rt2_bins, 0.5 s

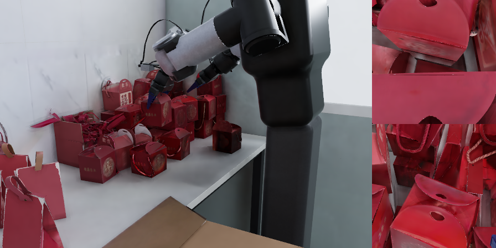R 440 -240 244, 81 8 -58, 12 -99 4, 103. L 491 -16 206, 50 7 -86, 14 -99 0, 87. Camera -323 1074 483, 50 -83 -25, -85 -52 0

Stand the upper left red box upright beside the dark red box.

0 128 128 128 129 128 127 0 98 127 133 128 128 127 53
